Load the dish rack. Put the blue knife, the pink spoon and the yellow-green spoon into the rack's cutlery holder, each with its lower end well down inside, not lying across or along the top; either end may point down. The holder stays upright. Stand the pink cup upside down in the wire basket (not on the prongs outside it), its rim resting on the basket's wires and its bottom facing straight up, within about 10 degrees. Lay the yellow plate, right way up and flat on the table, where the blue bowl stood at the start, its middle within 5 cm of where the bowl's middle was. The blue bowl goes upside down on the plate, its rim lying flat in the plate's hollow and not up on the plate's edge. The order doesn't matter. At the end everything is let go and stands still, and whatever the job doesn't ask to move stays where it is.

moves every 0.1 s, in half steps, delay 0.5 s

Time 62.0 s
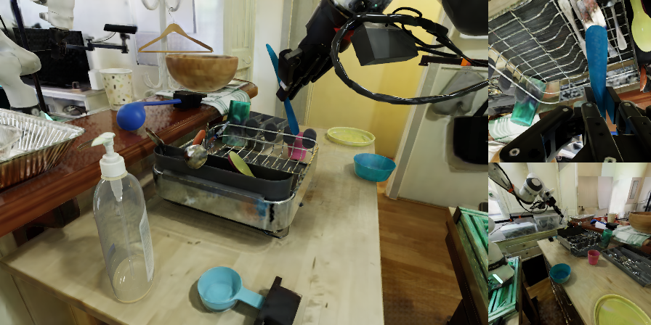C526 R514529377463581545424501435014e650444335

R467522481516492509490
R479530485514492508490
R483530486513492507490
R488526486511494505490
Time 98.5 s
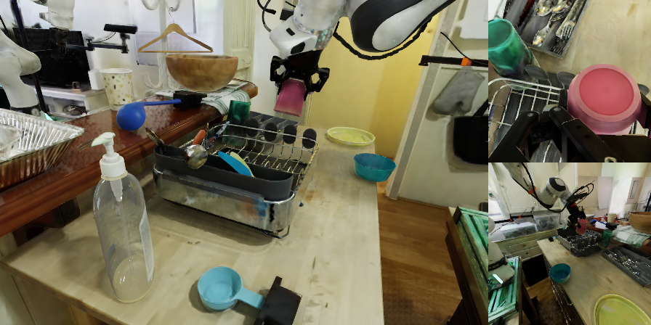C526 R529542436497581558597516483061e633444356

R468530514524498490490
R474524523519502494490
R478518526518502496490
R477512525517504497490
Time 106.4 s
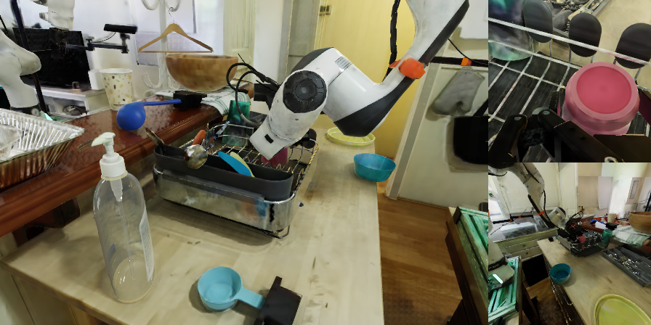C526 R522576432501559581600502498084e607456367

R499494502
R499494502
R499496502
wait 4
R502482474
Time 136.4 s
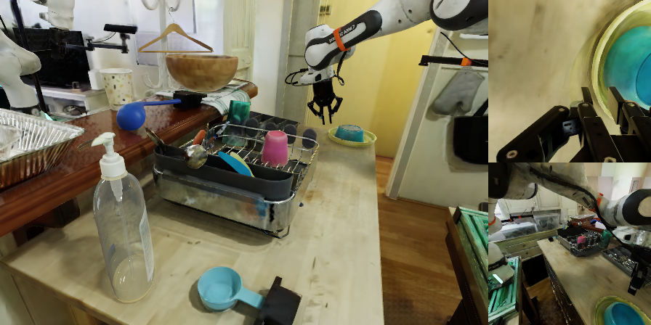C526 R583585516526596497595474486020e619487415

hold
hold
hold
hold
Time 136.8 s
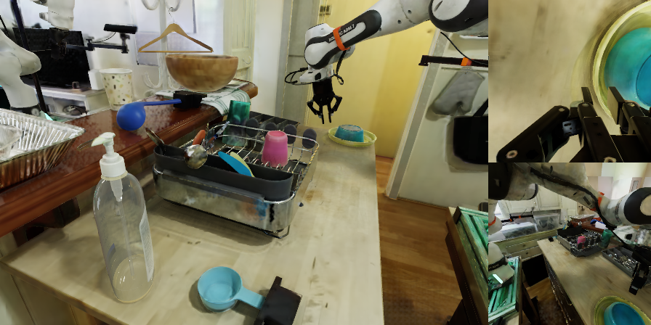C526 R583584517526597497596474486020e619488415

hold
hold
hold
R509514501
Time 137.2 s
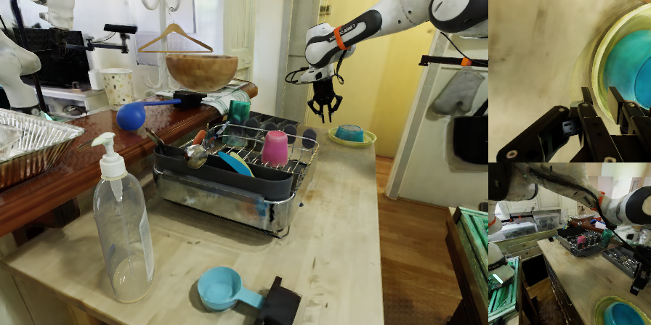C526 R583584517525597497596475487020e619489416

R518530503
R525546503
R526554504500498500500
R521544505
R515540506
R510532507
R508528506
R508526506
R508524506
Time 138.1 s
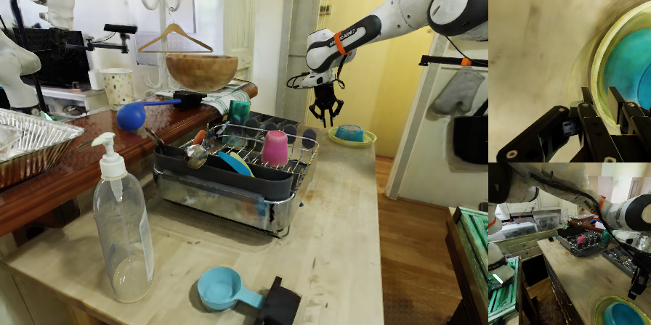C526 R586590516526596494596474487020e620490417

R508524506
R510522507
R510522507
R510516507506498499500
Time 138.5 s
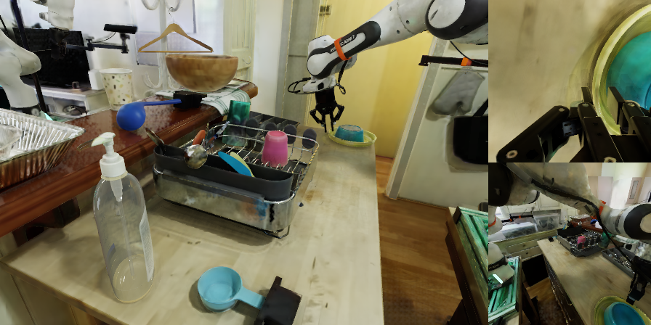C526 R587594516525597494596474487020e620492418

R508512506506498499500
R507508507506498499500
R504506508506498499500
R504504508506498499500
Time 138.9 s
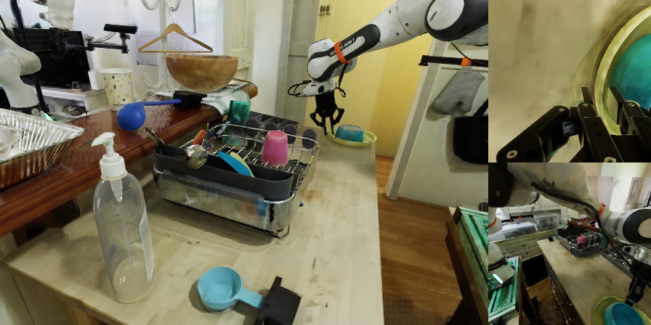C526 R588597516525597494596474487020e620492418

R504504508506498499500
R505504506506498499481
R508504503504498498481
R509500501504498498484
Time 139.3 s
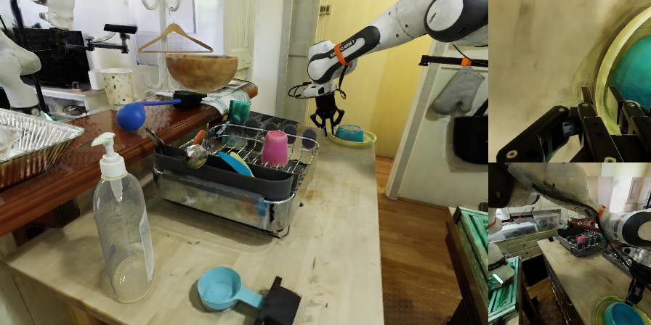C526 R588598516525597493596474487020e620493418

R507496500502500497493
R506496499
R504496498
R504496498
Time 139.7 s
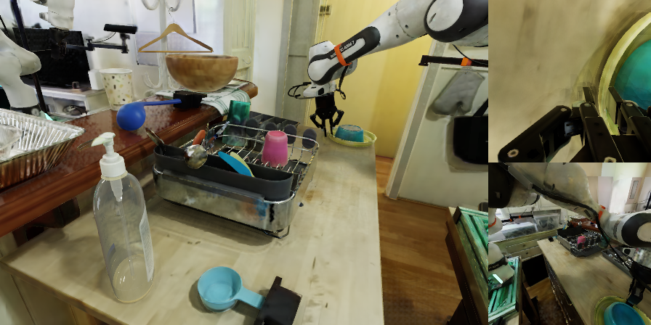C526 R588599517524597495596475487008e620493418

R502496497
R501496498
R500496497
R498496499
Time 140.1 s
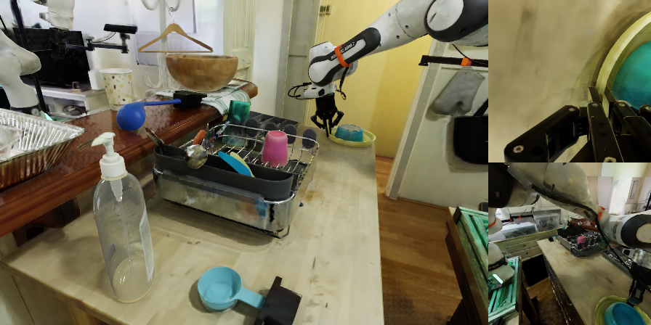C526 R588599517525597496596475488005e620493418

R498496499
R497496500
R497496500
hold
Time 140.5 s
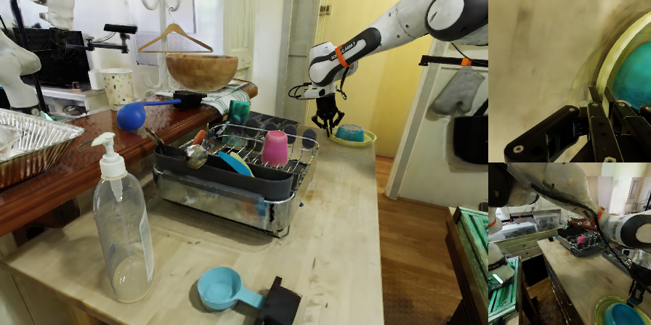C526 R589599517525597496596474488005e620492418

hold
hold
hold
hold
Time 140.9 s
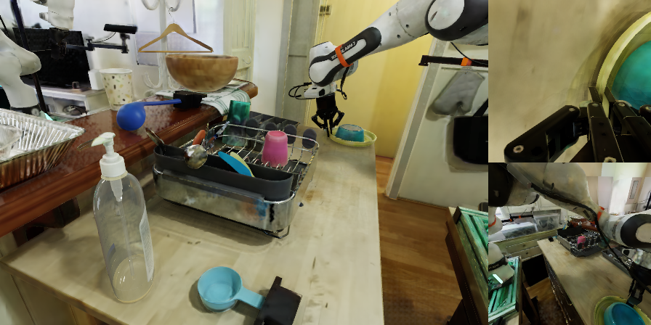C526 R589598517525597496596474487005e620492418

R500470497500502500496
R499438494500504500496
R493412468500510500496
R489396440497516500496
R483412411496518499496
R477434392494518501496
R478460390493516503496
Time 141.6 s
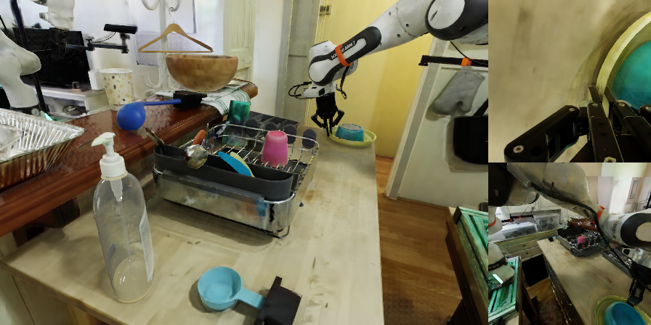C526 R588596518525597497596474486005e620490417

R479478386492516504496
R478488383494516505496
R478492393495516506496
R474494395497514508496
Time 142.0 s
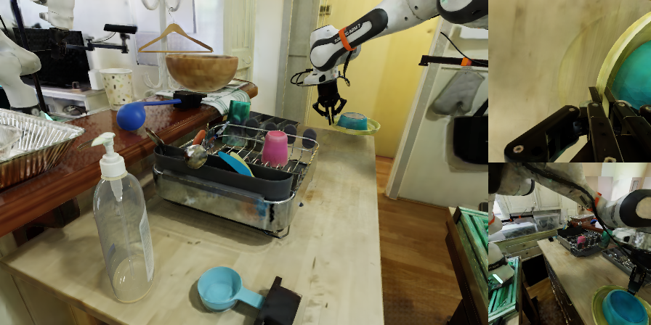C526 R587582512527596497594473479005e621481412

R470494395499516509496
R470496402499514509496
R469498399499514509496
R469500396499516509496
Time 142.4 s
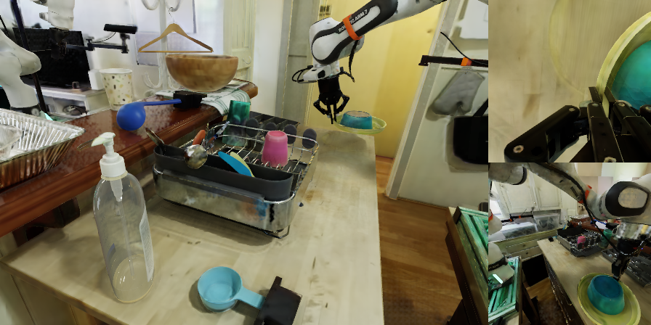C526 R585579498528596494592471473005e622472405

R470500405499516509496
R469504403499516509496
R467508402499516509496
R468510408500514510496
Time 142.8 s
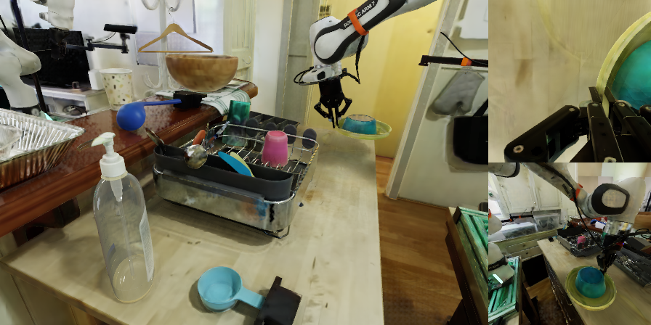C526 R582579484528596492590471467005e623465398

R468518408501514508496
R468526408500516507496
R470526419500514507496
R474536434499514509496
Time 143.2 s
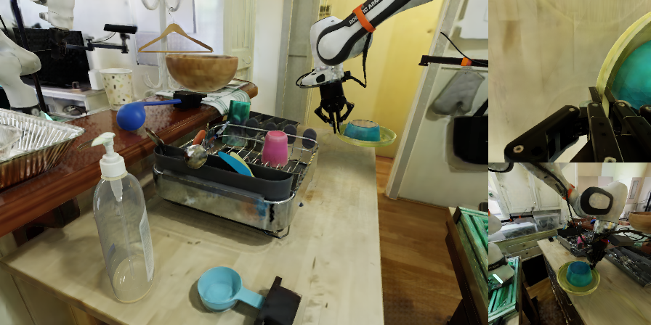C526 R579580471527596489587471461005e623460392

R475540450499512509496
R478542462499512509496
R479530475499510509496
R477528484499508509496
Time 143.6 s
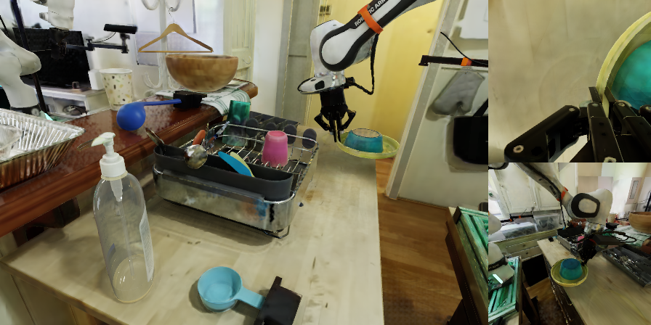C526 R576584459526596488585471455005e624457388

R474528491499508509496
R475528494500506507496
R474530496498506506496
R474528498498506506496
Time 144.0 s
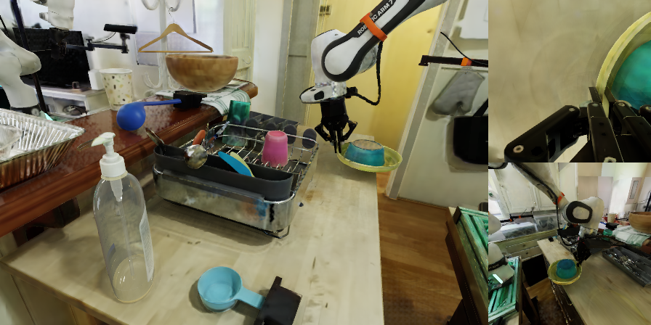C526 R576590452525596487583472451005e623457387

R474528501498504506496
R476528502498504506496
R476528502498502506496
R478524504498502506496
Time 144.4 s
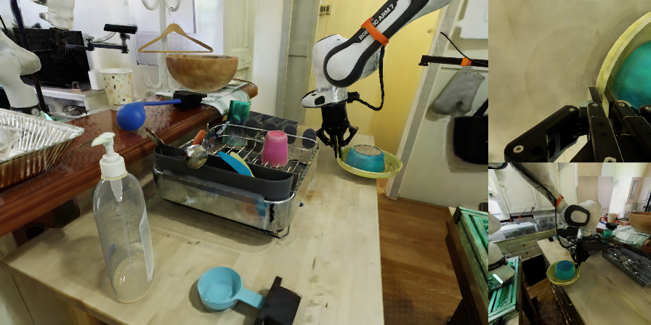C526 R576593451525596487582472449005e623457387

R476518505498502506496
R478512506498502506496
R478508506500502507496
R478508506500502507496
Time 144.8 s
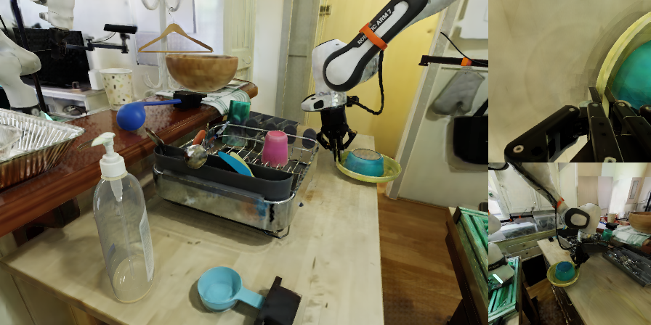C526 R576595450524596487581472449005e622458388

R478508506498502506496
R482508504
R485506504
R488504503
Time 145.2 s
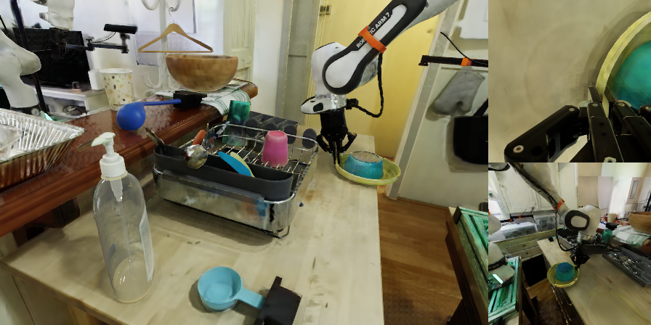C526 R576597450524596487581472449005e622459389

R490502503
R494500501
hold
hold
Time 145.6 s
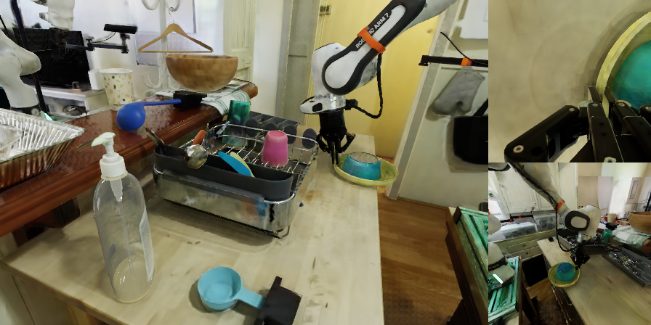C526 R574598450522596486581474448005e622459390

R503496500
R504498498
R504498498
R504498498
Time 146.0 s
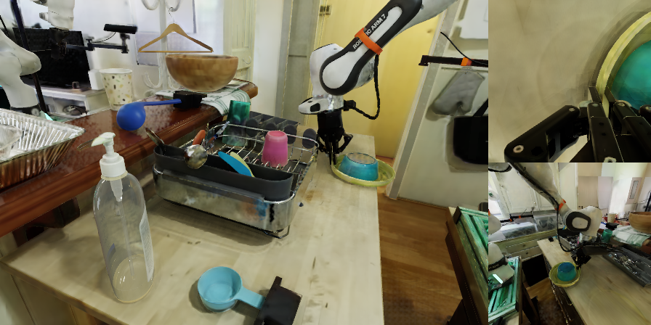C526 R573598451522597486581474447005e621460390

R504498498
R504498498
R502498497
R502498497
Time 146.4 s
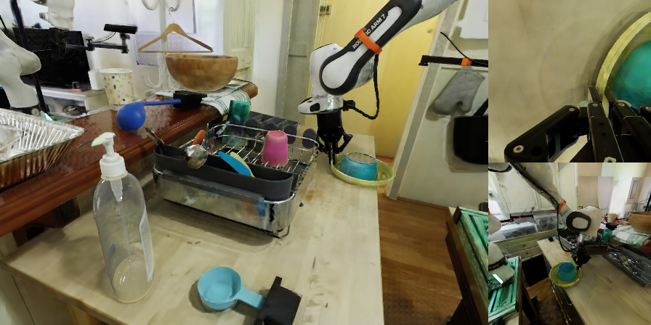C526 R573598451521597486582474448005e621460391

R502498497501500498519
R502498497501500498519
R502498497501500498518
R504498498501500498509
R504498498
R504498498
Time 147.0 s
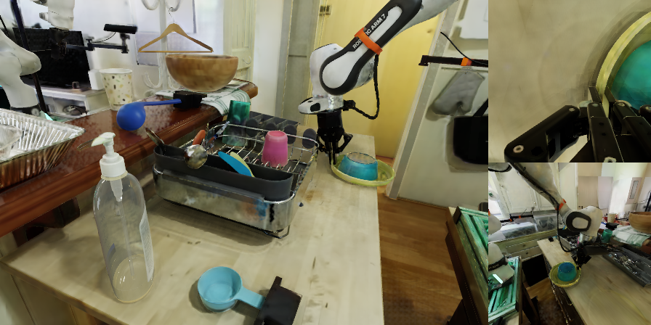C526 R573598451521597486582474448006e621460391

R504498498
R504498498
hold
hold
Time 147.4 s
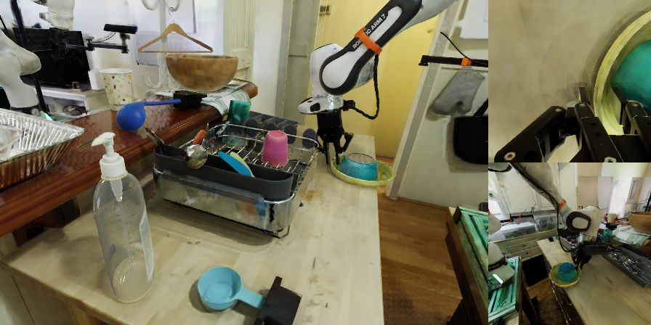C526 R573598451521597486582474448024e621460390

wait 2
R494466505
R487436511
R479392515
R472360519
R475340514500502503540
R481334506498502503540
R487384501496502505540
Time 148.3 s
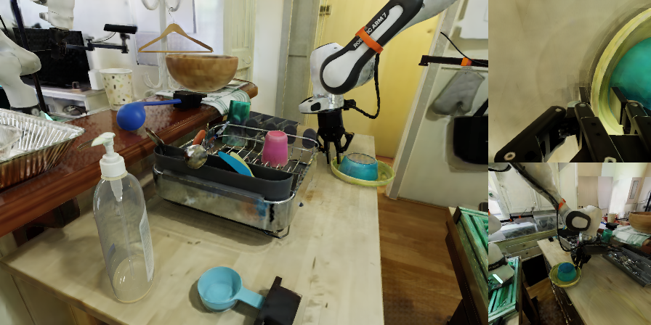C526 R573596451522597486582474448024e622458389

R488436499495500506540
R488484499494498505540
R488508499492498504533
R487516501492498504525
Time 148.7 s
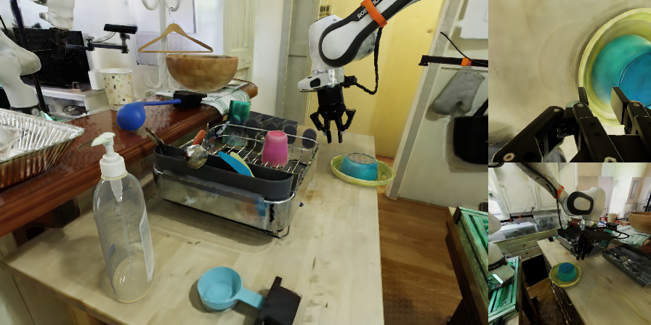C526 R571574453524596488581473447035e625454382

R486516502494498505517
R486512505495498504509
R489508509
R490502510
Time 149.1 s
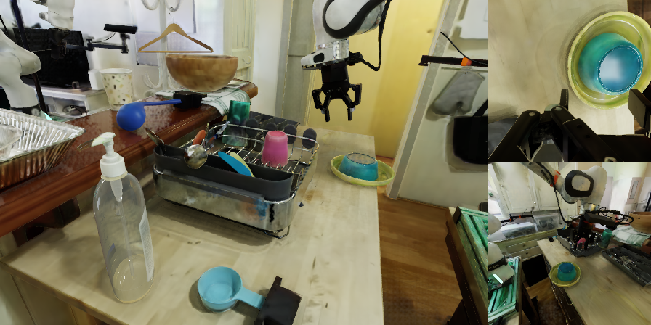C526 R572564453524597489580474446068e628451377

R493500510
R498498506
hold
hold
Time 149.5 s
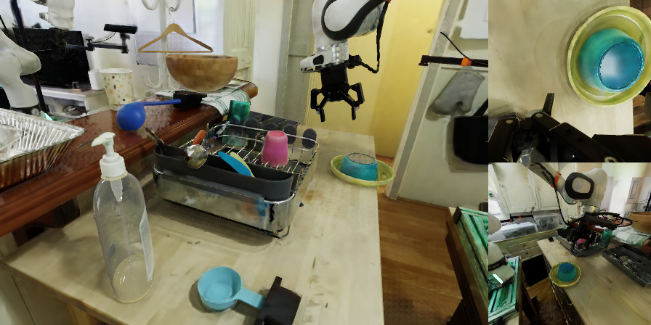C526 R571566452523596486581474448085e627451378

hold
hold
hold
hold
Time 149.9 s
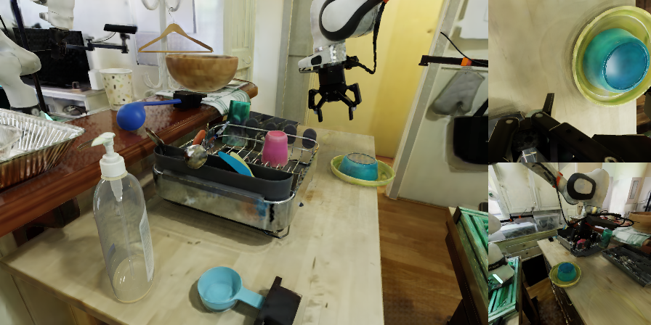C526 R569566453522597486581474448085e627452380

hold
hold
hold
hold
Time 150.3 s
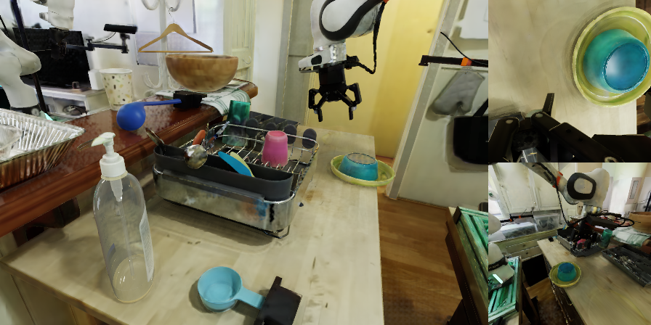C526 R570566453522597486581474448085e627452380

hold
hold
hold
hold
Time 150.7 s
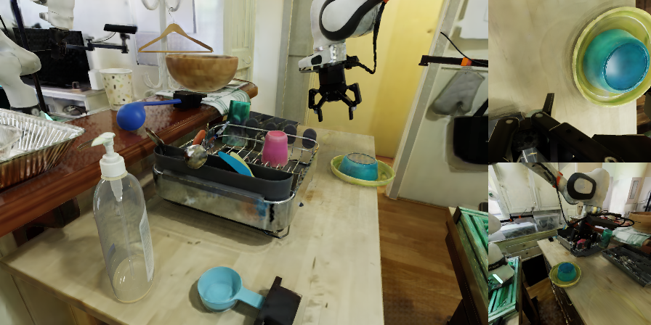C526 R570566453522597486581474448085e627452380

hold
hold
hold
hold
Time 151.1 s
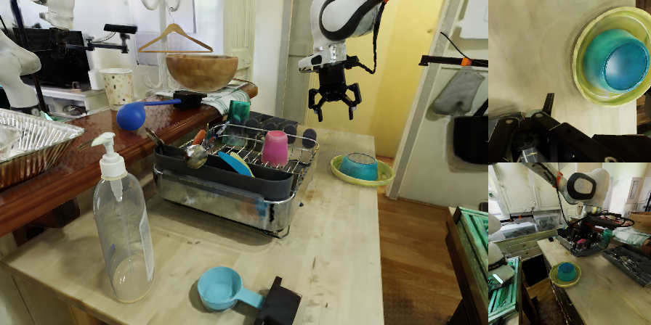C526 R570566453522597486581474448085e627452380

done
